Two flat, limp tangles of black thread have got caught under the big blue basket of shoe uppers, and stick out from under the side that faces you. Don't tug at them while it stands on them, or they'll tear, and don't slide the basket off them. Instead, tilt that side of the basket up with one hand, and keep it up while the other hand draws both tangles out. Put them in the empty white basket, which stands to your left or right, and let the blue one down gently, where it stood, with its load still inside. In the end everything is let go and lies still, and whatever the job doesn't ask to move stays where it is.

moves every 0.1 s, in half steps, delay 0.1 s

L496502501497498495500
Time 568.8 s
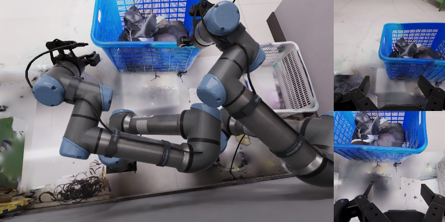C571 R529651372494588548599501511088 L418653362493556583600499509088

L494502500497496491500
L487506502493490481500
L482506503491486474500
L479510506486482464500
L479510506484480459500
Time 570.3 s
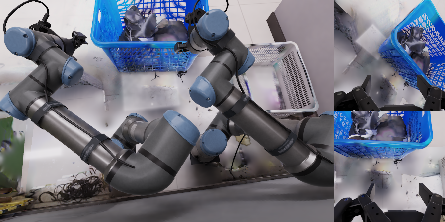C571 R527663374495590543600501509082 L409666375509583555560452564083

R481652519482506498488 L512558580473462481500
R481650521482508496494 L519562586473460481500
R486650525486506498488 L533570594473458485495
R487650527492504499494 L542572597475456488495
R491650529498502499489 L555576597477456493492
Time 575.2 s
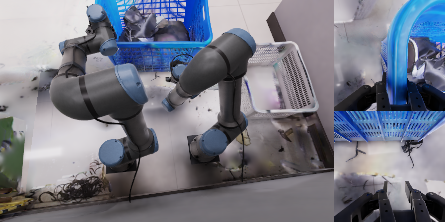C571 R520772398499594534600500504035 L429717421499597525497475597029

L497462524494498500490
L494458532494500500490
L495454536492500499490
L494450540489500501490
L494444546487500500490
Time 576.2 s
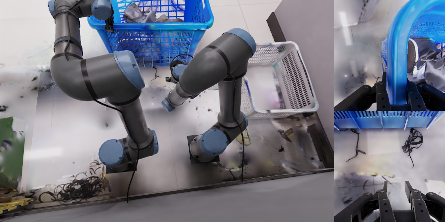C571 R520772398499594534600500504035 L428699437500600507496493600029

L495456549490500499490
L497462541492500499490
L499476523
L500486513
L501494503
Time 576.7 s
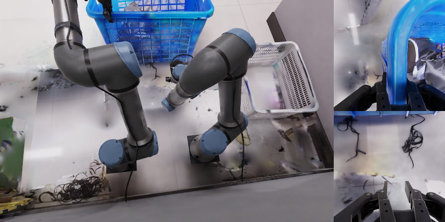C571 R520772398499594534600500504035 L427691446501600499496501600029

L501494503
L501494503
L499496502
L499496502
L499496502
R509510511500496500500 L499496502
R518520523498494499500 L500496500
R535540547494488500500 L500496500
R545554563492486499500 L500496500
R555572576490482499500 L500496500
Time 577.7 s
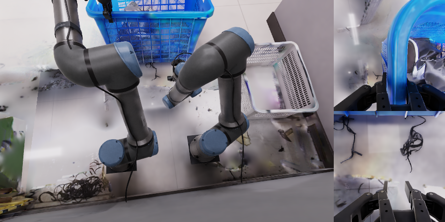C571 R524777403497595532600500509035 L427691446501600499496501600029

R555580578492480499500
R543574564492484499500
R530564545494488498500
R512550527496494499500
R508546519
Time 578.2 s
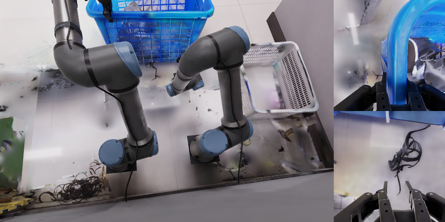C571 R534793417495597526598500520035 L427691446501600500496500600029

R501528511
R501512504
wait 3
R500502500
R500504500
R500506500
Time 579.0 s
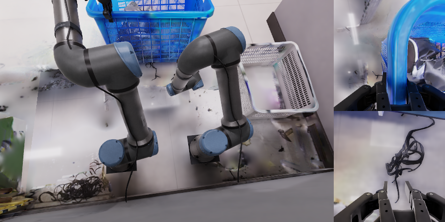C571 R535798419495597525598500521035 L427691446501600500496500600029

R500504500
R500504500
R500504500
R500506500
R500506500
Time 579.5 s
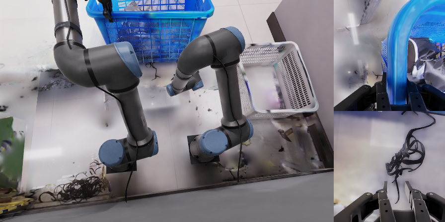C571 R535798419494597525598500521035 L427691446501600500496500600029

R500506500
R500506500
R500506500
R500504500
R500504500
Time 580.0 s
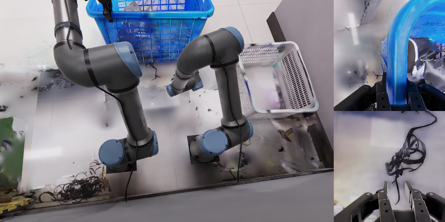C571 R535800419494597525598500521035 L427691446501600500496500600029

R500506500
R500506500
R500506500
R499504502
R500506500
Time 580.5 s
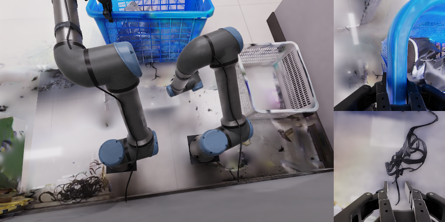C571 R535801419494597525598500521035 L427691446501600500496500600029

R500506500
R501506498
R500500500
R500500500
R501496496
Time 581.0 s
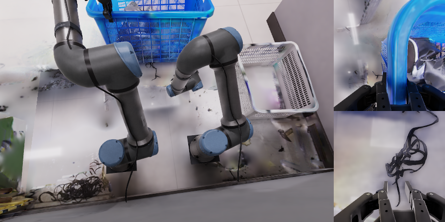C571 R534801419494596526598500521035 L427691446501600500496500600029

hold
R500496500502500501466
R500498500500500500466
R500498500500500500466
R500500500500500500482
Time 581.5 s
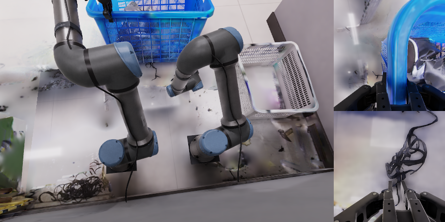C571 R535800419494597525598500521017 L427691446501600500496500600029

R500498500500500500486
R500500500500500500486
R501502498500500500486
hold
hold
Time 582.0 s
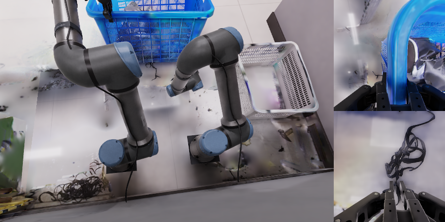C571 R535800419494596526598500521014 L427691446501600500496500600029

hold
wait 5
R502486492
R507474483498502499490
R514454475
R521446473496502499490
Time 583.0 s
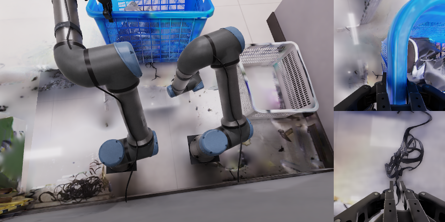C571 R535798417495597525598500521014 L427691446501600500496500600029

R534430467494504500490
R542418461494504500490
R549404463494506500490
R550400468494504498490
R560382477492506499490
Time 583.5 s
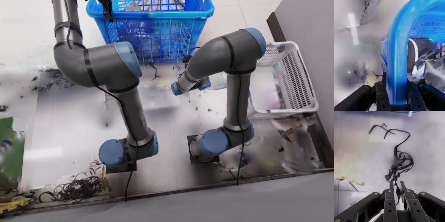C571 R544781409496598520598500518014 L427691446501600500496500600029

R565372481492504499490
R571358487494506500490
R570358491494506500490
R569358493494506500490
R569358493492506499490
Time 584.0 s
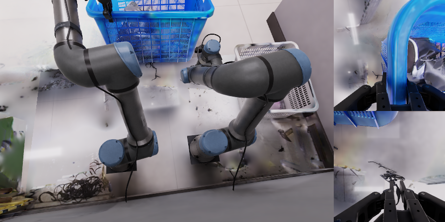C571 R559752405497599514599501514014 L427691446501600500496500600029

R569358493492506498490
R571358493492506499490
R578362493492506499490
R583366495494506500490
R594372496492506498490
